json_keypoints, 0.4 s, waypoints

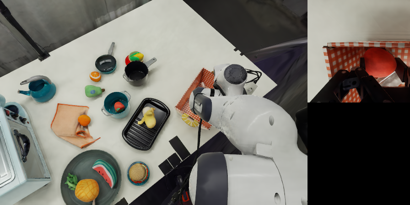R 339 -559 51, 4 -31 -95, -10 95 -31, 50. Camera 297 -62 858, 27 -28 -92, -71 -71 1
{"arm": {"points": [334.1, -521.9, 164.6, 341.9, -592.3, 61.5, 335.1, -525.7, 39.6]}}

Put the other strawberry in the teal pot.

{"arm": {"points": [333.3, -518.6, 164.8, 337.9, -564.9, 53.7, 335.9, -545.4, 47.4]}}
